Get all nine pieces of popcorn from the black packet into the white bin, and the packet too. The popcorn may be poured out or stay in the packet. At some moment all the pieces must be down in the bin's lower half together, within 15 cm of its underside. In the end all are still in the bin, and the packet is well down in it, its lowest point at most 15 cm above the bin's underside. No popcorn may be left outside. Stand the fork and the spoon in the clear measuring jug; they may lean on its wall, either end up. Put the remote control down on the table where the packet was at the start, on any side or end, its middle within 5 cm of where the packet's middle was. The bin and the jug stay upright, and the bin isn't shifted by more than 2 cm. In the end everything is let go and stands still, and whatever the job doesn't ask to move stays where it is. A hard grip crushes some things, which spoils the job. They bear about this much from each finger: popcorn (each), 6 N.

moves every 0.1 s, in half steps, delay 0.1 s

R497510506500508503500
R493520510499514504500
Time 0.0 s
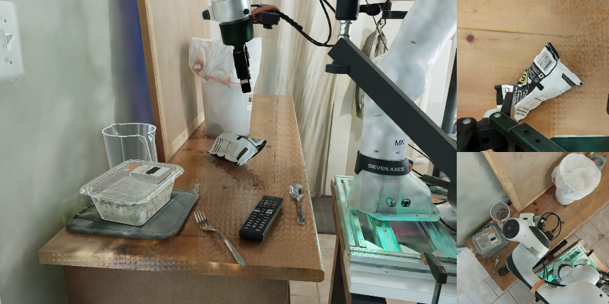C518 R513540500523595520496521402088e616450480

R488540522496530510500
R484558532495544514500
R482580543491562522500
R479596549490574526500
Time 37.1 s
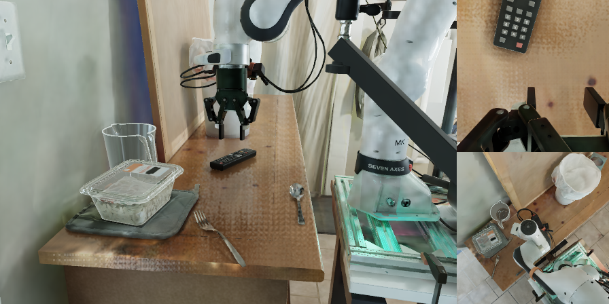C518 R503569482501599490595496469049e608448482

R476494317475448501495
R473500317473446500492
R471506316473444500495
R468510316472444498492
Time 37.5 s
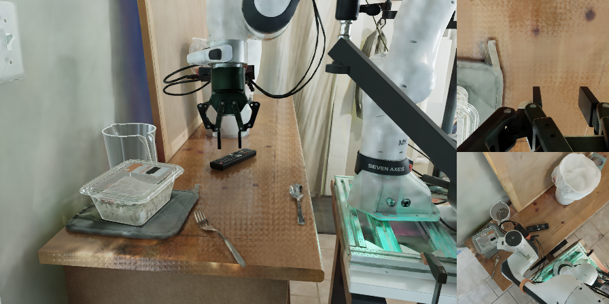C518 R501566455503598480600496496039e605448482

R468516313473442497495
R469524324473446497493
R468534334474448495500
R472550357476456497495
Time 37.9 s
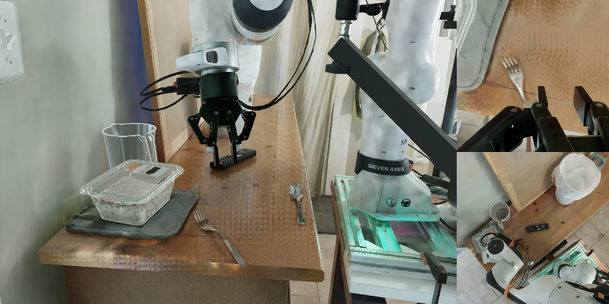C518 R499567429510595472597497525030e593448480

R474562375479462497500
R475576403481474497500
R476584426484482499500
R478576450489490500500
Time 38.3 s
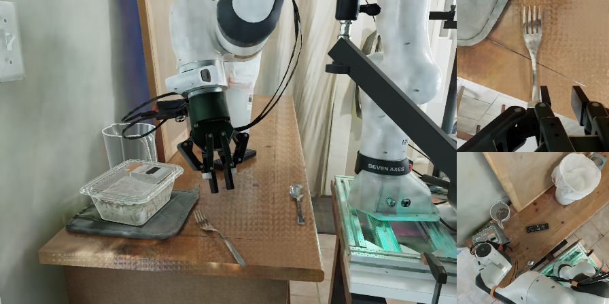C518 R498574413518593468590498543026e579451476

R480564465492496500500
R482540475492498500500
R485520478493500502500
R488510481492500503500
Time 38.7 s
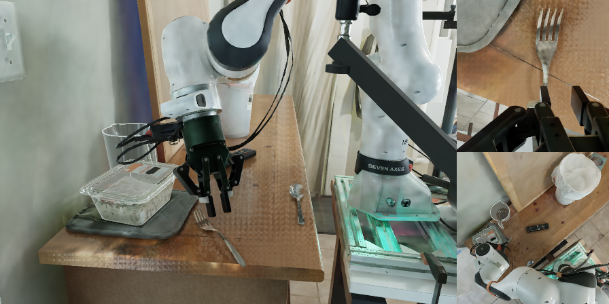C518 R497583410520592467588497547026e571454474

R489504482492502503500
R491506483493502502500
R491506483493502502500
R492508488
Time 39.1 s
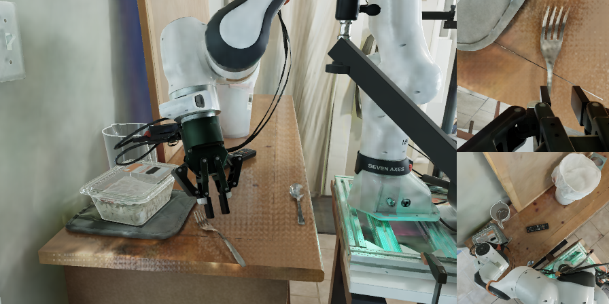C518 R496583409520592466588498547026e570454474

R494506492
R496504499
R496502502
hold
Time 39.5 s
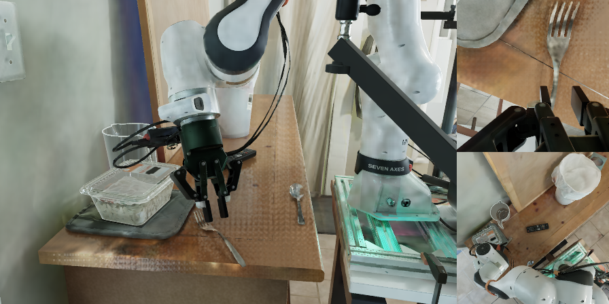C518 R495584408519591464589500546026e569455474

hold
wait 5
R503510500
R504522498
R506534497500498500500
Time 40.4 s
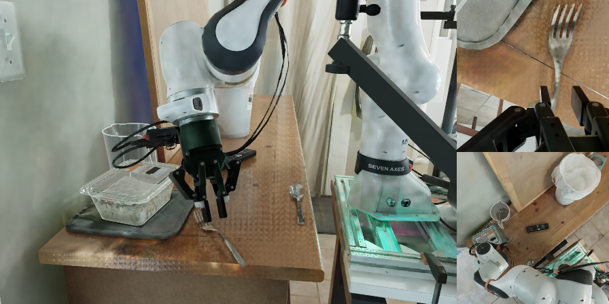C518 R495584408519591464589500546026e568455474

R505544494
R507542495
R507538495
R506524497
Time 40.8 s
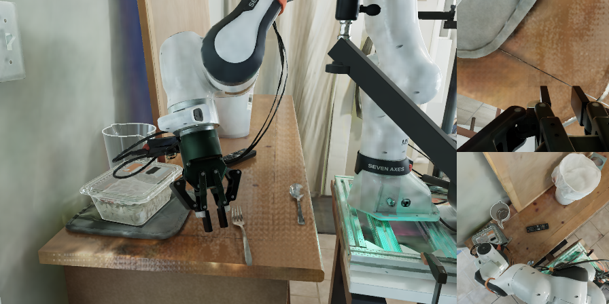C518 R496589407520591464588500547026e565456473

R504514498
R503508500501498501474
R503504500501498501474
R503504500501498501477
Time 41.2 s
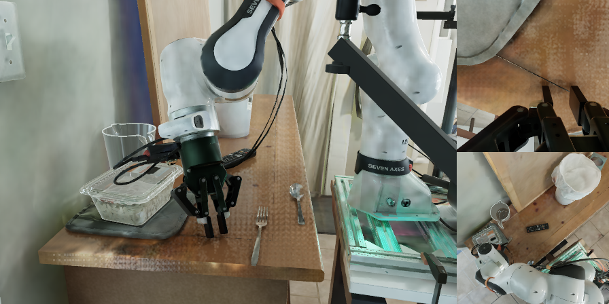C518 R496591406520591464588499547018e564457473

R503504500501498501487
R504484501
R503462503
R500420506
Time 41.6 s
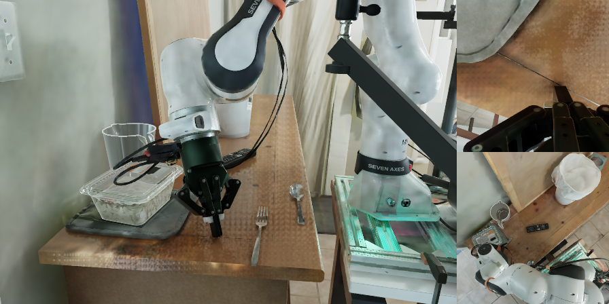C518 R496591406520591464588500548000e564457473

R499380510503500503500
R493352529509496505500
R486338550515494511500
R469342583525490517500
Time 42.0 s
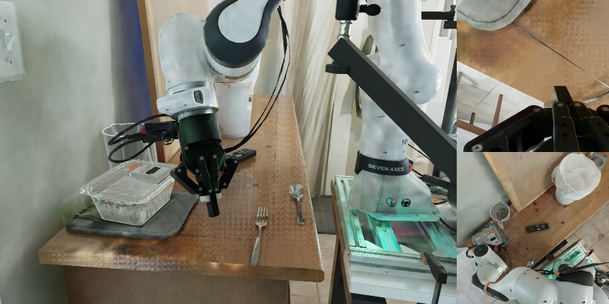C518 R494578405518592464586503550000e572454474

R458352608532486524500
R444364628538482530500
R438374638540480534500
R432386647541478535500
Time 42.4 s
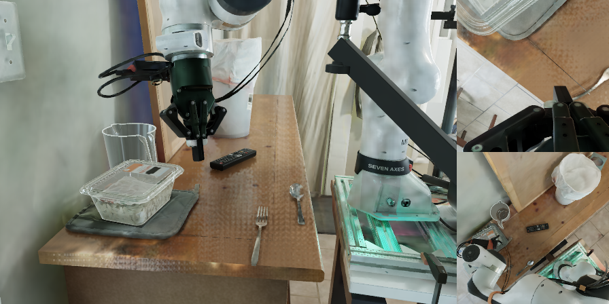C518 R486557418506597478580509560000e584450478

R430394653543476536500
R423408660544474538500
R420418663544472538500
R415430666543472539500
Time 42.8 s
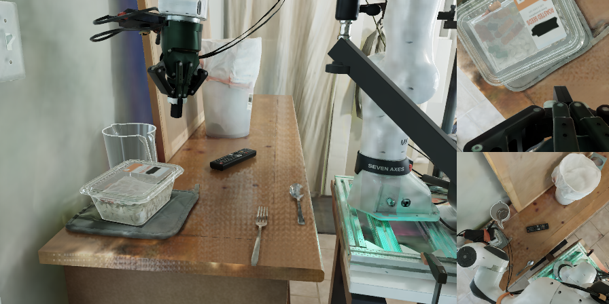C518 R474542438486599498569511572000e592448480

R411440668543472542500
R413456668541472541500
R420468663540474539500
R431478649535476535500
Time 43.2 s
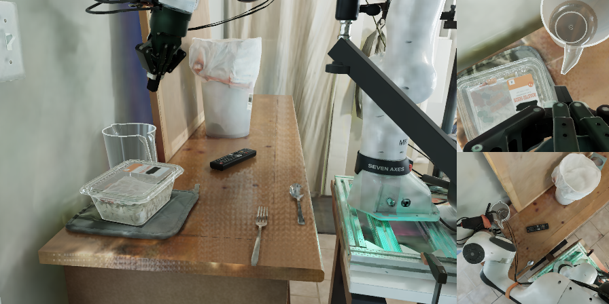C518 R458533462464592514555509583000e594448482

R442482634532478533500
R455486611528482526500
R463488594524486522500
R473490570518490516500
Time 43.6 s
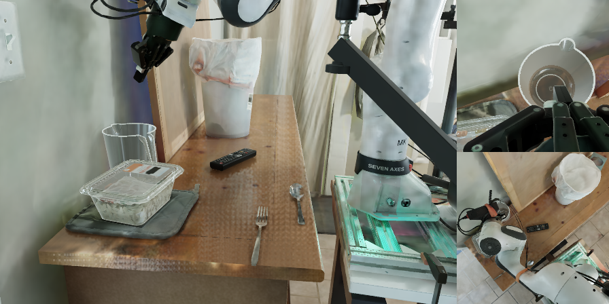C518 R448531480447582522543504590000e594448483

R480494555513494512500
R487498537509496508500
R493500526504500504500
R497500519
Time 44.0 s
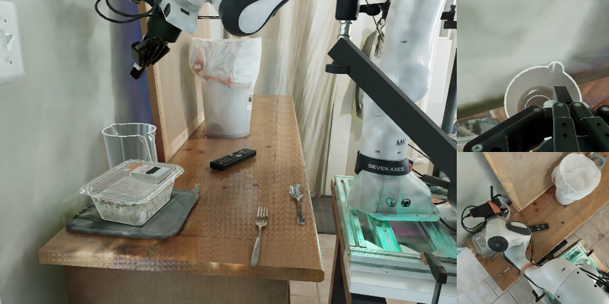C518 R445530486441577524539501592000e593448484

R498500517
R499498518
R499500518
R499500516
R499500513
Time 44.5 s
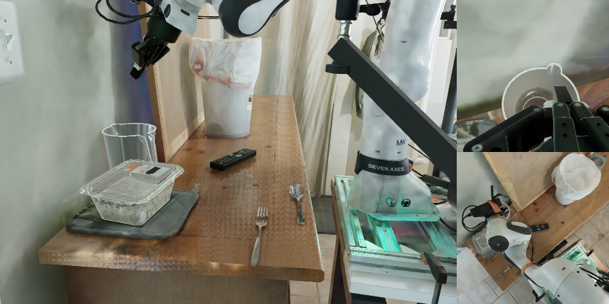C518 R445530487441577525539500592000e593448484

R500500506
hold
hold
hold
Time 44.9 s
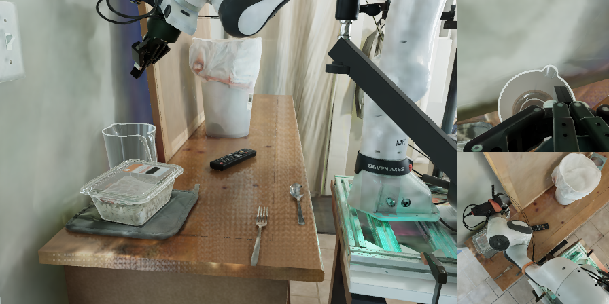C518 R444530489441577525540500592000e593448484

hold
R509504487497504497500
R519508477493508496500
R542516454483518489514
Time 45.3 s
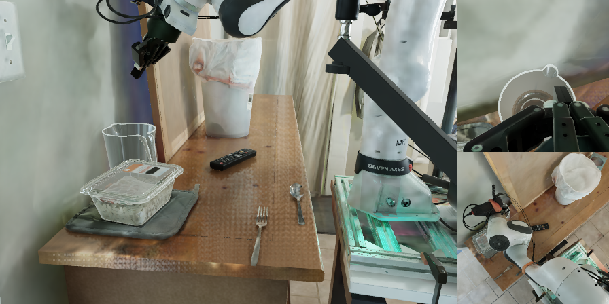C518 R445530488441577525541501591000e593448484

R561522434477526484500
R590526409467536477500
R610526392459544473495
R630528380454550471500
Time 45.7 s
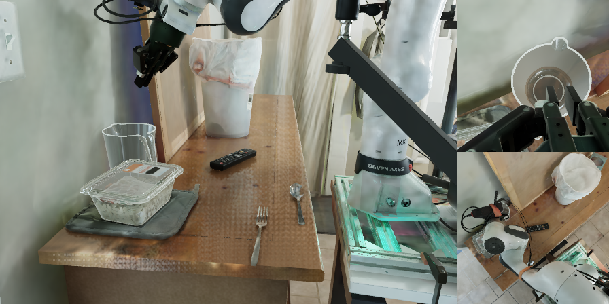C518 R451535479450584522553509584013e594448483

R638530374451554471500
R642532373449554470509
R642534373449554470509
R641540374449554470510
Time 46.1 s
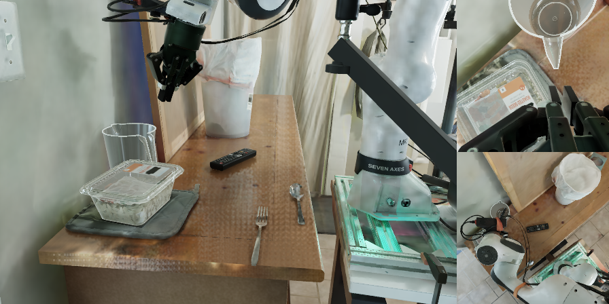C518 R468541460467594511576520563013e600448482

R639546375449554470500
R637556378452552469505
R634564381452550469500
R630576386454548471500
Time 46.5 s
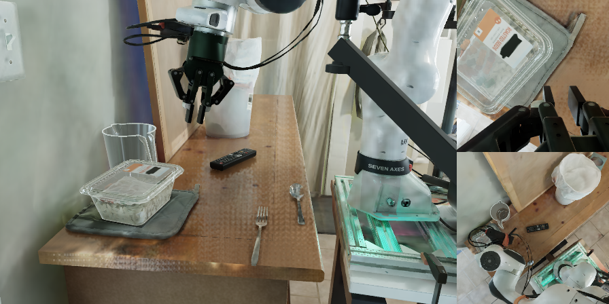C518 R485549442482598493592520533021e605448482

R621586389455546475500
R608594398460542479500
R600598407462538482500
R582596420468534484500
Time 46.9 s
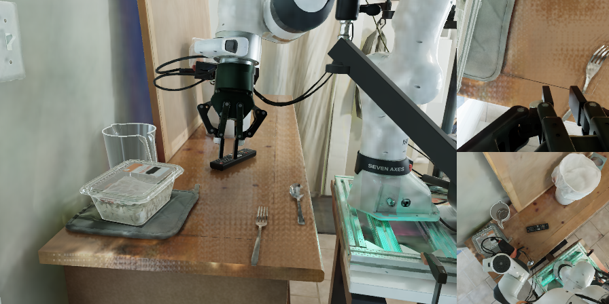C518 R502564426491596473599511506022e606448482

R568594429473528486500
R553582440477520490500
R542570449481514491500
R529550459486508495500
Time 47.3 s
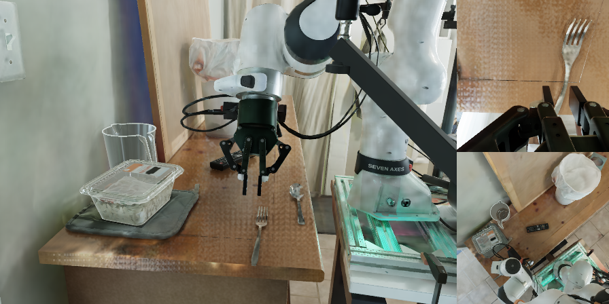C518 R512578417493592462599503487022e601448480

R521536465489504498500
R512516473492500500500
R508504477493496502500
R503496479494494503500
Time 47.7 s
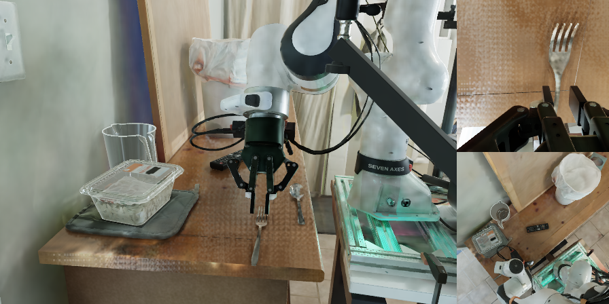C518 R515584414493591459598499482022e596448478

R502492480494494503500
R502492480494494503500
R503492479496494502500
R502492480496494502500
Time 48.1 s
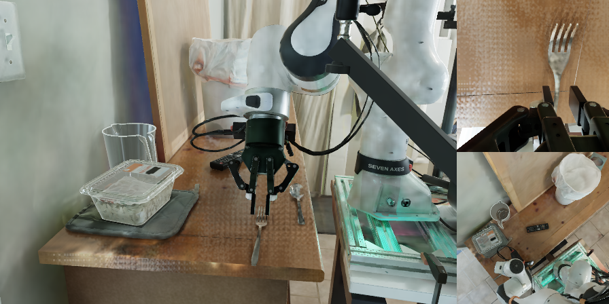C518 R515584414493591458598500482022e595448478

R501494484
R501496490
hold
hold
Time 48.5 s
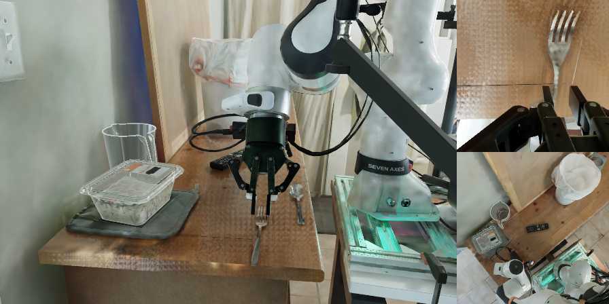C518 R515583412493590457599501484022e596448478

hold
hold
hold
hold
hold
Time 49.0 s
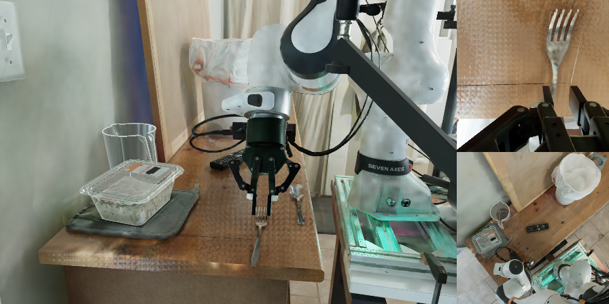C518 R516584412493590457599500485022e595448477

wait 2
R496510496
R494520489
R495532487
R494542486
R493542490
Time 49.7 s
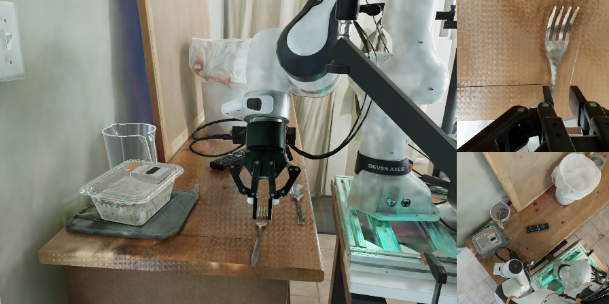C518 R516585410494589456599499485022e594449477

R493540493
R493528496
R493516499504498504500
R493508499503500506478
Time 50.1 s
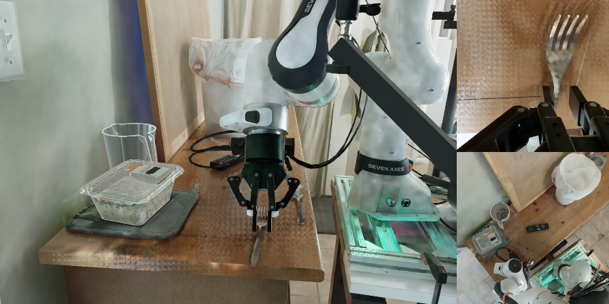C518 R516591409496589455599497485022e587450473

R493504502503500506478
R494502503503500506481
R494502503504500504491
R497484503504500504495
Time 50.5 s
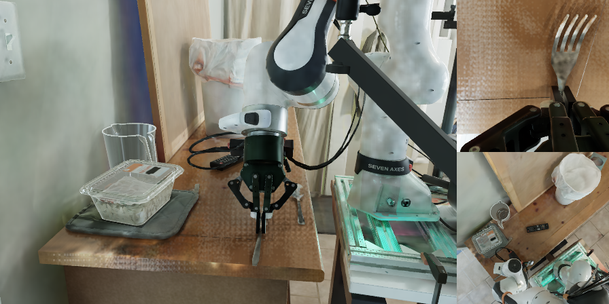C518 R515591409495589455599498485005e587450473

R499464501503500503495
R499424504503500503495
R499386507
R492356523506496503495
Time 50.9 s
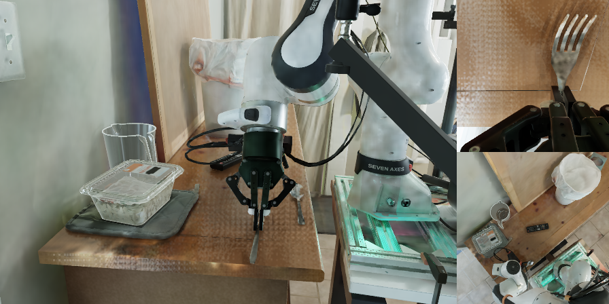C518 R514587408493590457599501487005e589449474

R489344544510490504495
R472350578522480509495
R457362599532474513495
R438374617540466518495
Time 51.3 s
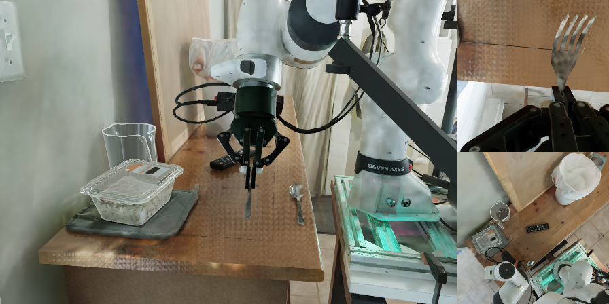C518 R509567411492592462600507497005e603448481

R427384626547462519495
R418394634550458522495
R412402637553454522495
R405414641553450522495
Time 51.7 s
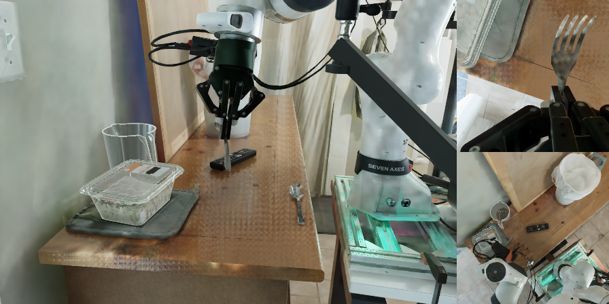C518 R497549426485597481596519521005e611449483

R401424646555450523495
R397436650556448522495
R393448652556448522495
R390460652556450522495
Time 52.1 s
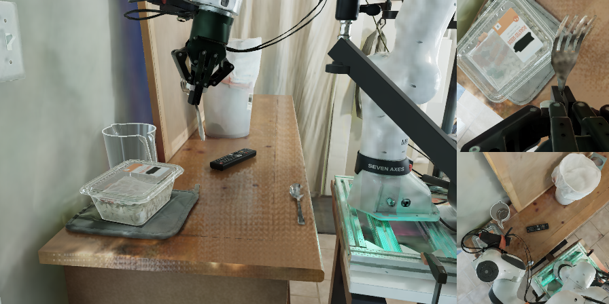C518 R481537446472596501583523551005e609448483

R383468651555450523495
R384478643552452523495
R391484636549454521495
R404490621543460518495
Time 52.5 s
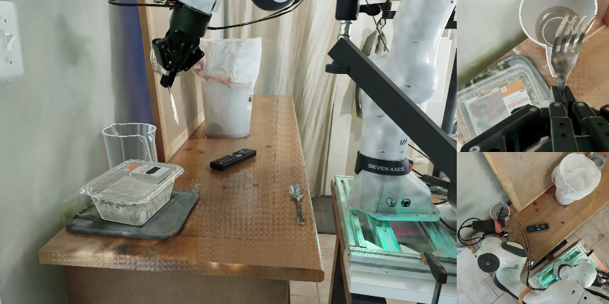C518 R464532466457589517563516576005e605448483

R415492610539466517495
R429492592532472513495
R440492580527476512495
R454494561522482509495
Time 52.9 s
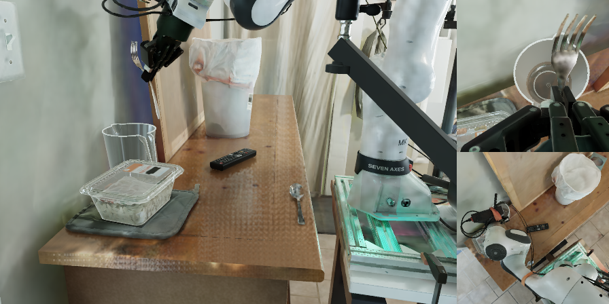C518 R452531480445581523546506589005e599448484

R467494551516488506495
R480496536511494502495
R488496527507498501495
R492496523506500503495
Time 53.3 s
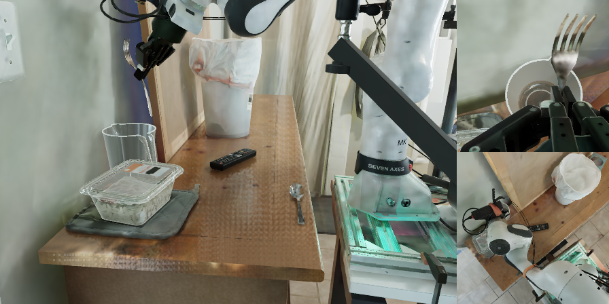C518 R448530485441578524539502592005e596448484

R495498523
R497500524
R498500523
R498500520
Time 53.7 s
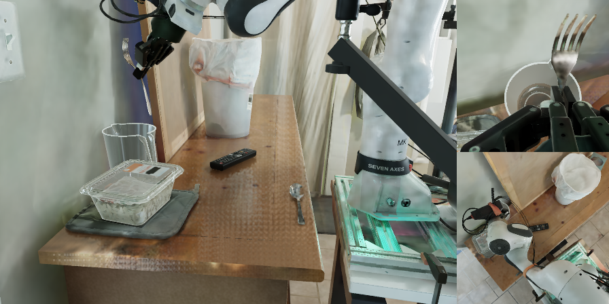C518 R447530485441577524538501592005e595448484

R499500513
R499500504
hold
hold
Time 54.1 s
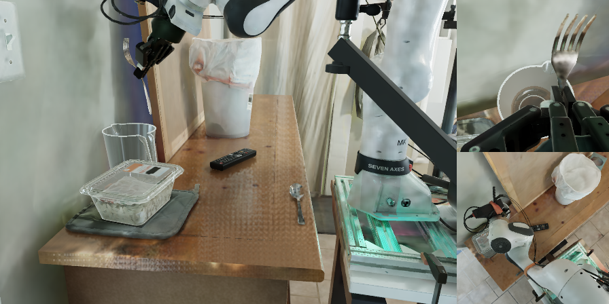C518 R447530488441576526539500592005e595448485

hold
hold
hold
hold
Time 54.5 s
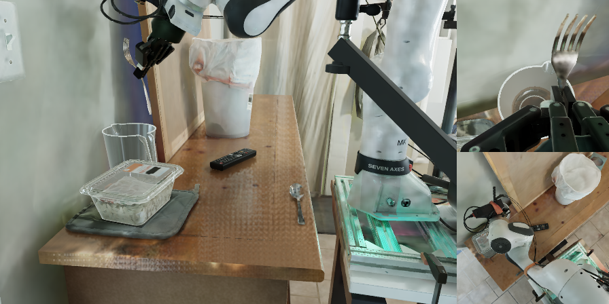C518 R447530488441576526540500592005e595448485

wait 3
R490516502
R479532505
R466566510
R458594516
R465620517
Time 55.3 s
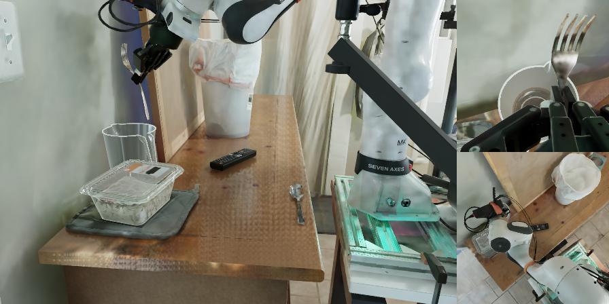C518 R445535488440576526539500592005e591448485

R475634512
R483624506
R487608505
R489582503
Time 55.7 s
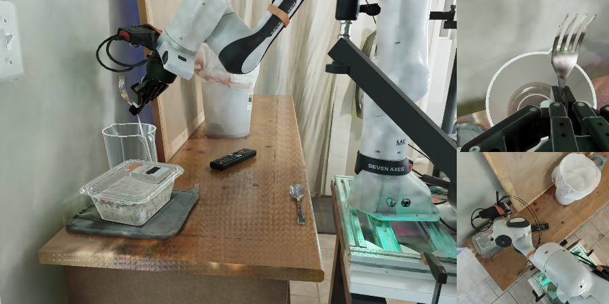C518 R442554489441576526539499592005e578451487

R489564506
R490546507
R492536506
R492520506
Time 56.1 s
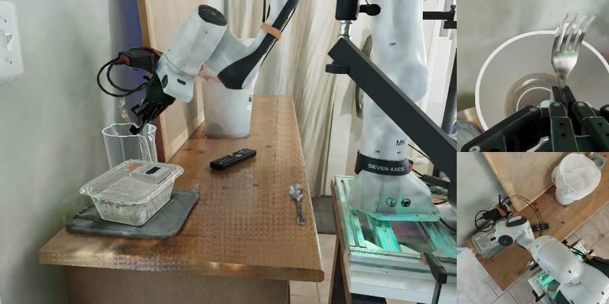C518 R442565489441577526540499592005e571453488

R493508505
R496500504500500500517
R496498504500500500517
R499496504500500500515
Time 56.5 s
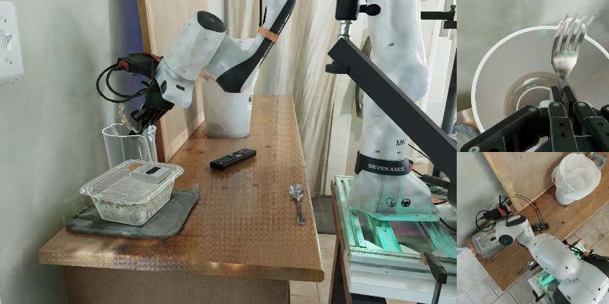C518 R441568489441577526540500592011e568454489

R499498504500500500507
hold
hold
hold
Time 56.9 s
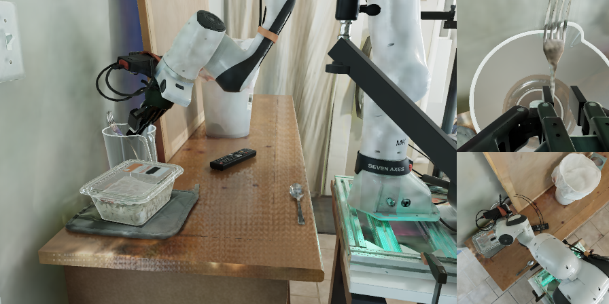C518 R441567490441576526540500592022e568454489

hold
hold
hold
hold
